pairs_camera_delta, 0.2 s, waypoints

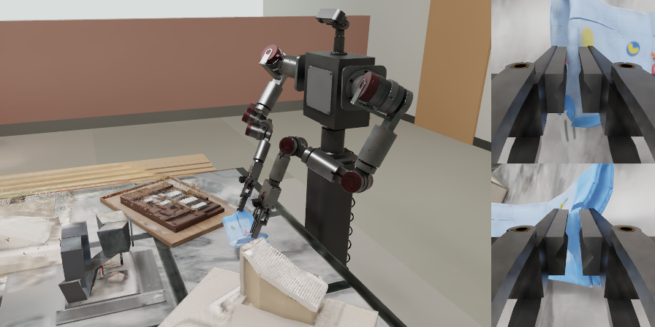R -21 183 1834, -35 88 -32, -22 25 94, 8. L 32 256 1643, -34 91 24, -26 -33 91, 9. Camera 943, 0 -94 -34

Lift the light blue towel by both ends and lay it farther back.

R: position x=-10 y=+2 z=-3 rotation rx=-0.1 ry=+0.3 rz=+0.7 grip=-8 | L: position x=-10 y=+1 z=-3 rotation rx=+0.1 ry=-0.2 rz=+0.1 grip=-9
